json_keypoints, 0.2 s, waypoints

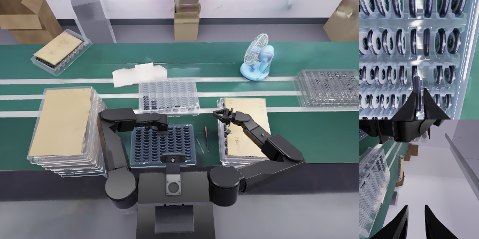R 428 -241 307, 29 96 -1, -9 3 100, 20. L 415 71 83, 0 9 -100, 100 2 0, 8. Camera -145 -7 1360, 46 -3 -89, -4 -100 1
{"right": {"points": [392.4, -356.1, 307.8, 429.3, -242.0, 287.0, 425.8, -240.7, 326.8]}, "left": {"points": [415.4, 60.5, 202.8, 429.4, 71.3, 83.2, 401.5, 70.8, 83.2]}}

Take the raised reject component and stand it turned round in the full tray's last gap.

{"right": {"points": [392.5, -356.1, 307.9, 429.3, -242.1, 286.3, 425.7, -240.6, 327.3]}, "left": {"points": [417.8, 63.1, 202.7, 429.4, 73.1, 83.1, 407.1, 72.4, 83.0]}}
